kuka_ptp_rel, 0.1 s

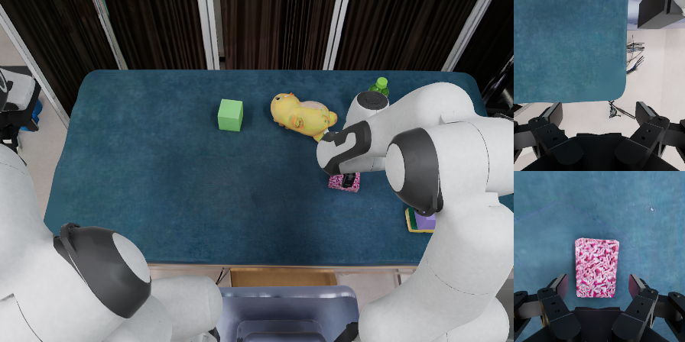R joints 8 16 0 -141 0 157 60, 476 -177 56, 0 0 -100, -99 12 0, 71. L joints 11 -25 28 -127 11 104 78, 313 553 391, -1 -2 -100, -100 -3 1, 85. Camera -165 51 1151, 50 2 -87, 5 -100 0

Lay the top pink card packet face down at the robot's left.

R: PTP_REL {A1 -0.11, A2 0.17, A3 0.15, A4 0.09, A5 0.27, A6 0.02, A7 -0.16}
R: GRIP(71.6)
